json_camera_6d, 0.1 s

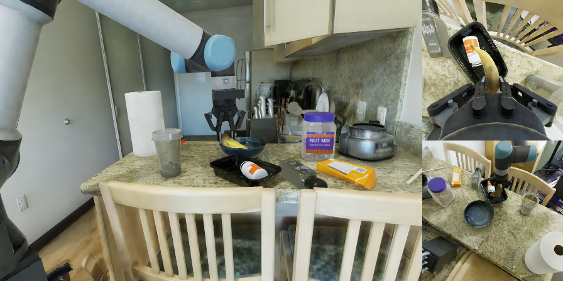R 49 -12 794, 6 96 26, -99 9 -14, 30. Camera 331, -6 -96 -26
{"arm": {"position": [0.049, -0.012, 0.794], "rotation": [0.155, 0.249, -0.956, -0.986, 0.094, -0.136], "gripper": 0.030}}

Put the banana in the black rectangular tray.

{"arm": {"position": [0.051, -0.011, 0.775], "rotation": [0.190, 0.245, -0.951, -0.980, 0.104, -0.169], "gripper": 0.030}}
